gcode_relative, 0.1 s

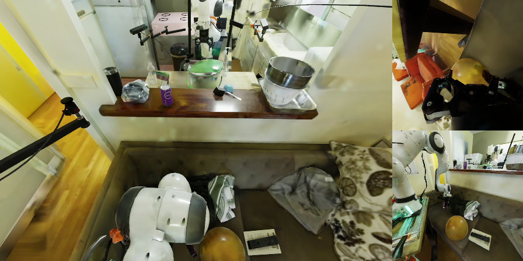R 277 50 -98, -28 -60 -75, 45 61 -66, 84. Camera 225 -2 967, 56 35 -75, 53 -85 0

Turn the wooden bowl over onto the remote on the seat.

G91 G1 X0.0 Y0.0 Z0.0 A0.0 B0.0 C0.0 S83.8
